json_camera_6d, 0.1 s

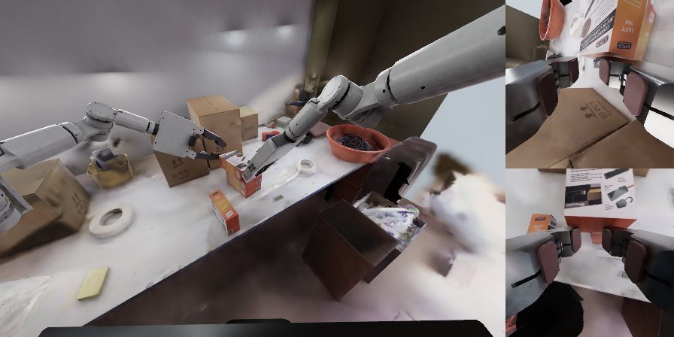R -8 32 725, -41 45 80, 75 -34 57, 45. L -150 -86 822, 76 21 62, -34 94 9, 45. Base. Camera 639, -2 -79 -62
{"right": {"position": [-0.008, 0.032, 0.725], "rotation": [-0.525, -0.829, 0.194, 0.747, -0.340, 0.572], "gripper": 0.045}, "left": {"position": [-0.150, -0.086, 0.822], "rotation": [0.563, 0.277, -0.779, -0.335, 0.938, 0.091], "gripper": 0.045}, "base": [0.000, 0.000, 0.000]}

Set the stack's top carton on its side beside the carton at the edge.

{"right": {"position": [-0.013, 0.036, 0.717], "rotation": [-0.512, -0.831, 0.217, 0.742, -0.300, 0.599], "gripper": 0.045}, "left": {"position": [-0.154, -0.083, 0.813], "rotation": [0.550, 0.271, -0.790, -0.345, 0.935, 0.080], "gripper": 0.044}, "base": [0.000, 0.000, 0.000]}
